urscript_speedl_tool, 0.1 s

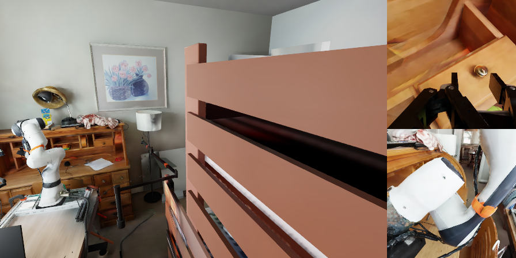R -1730 804 1903, -64 59 49, -76 -55 -34, 46. Camera 1016, 0 28 96, 100 0 0

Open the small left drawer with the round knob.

speedl(in_tool([-0.001, 0.008, 0.062, -0.03, 0.00, 0.07]), a=5)
rq_move(121)
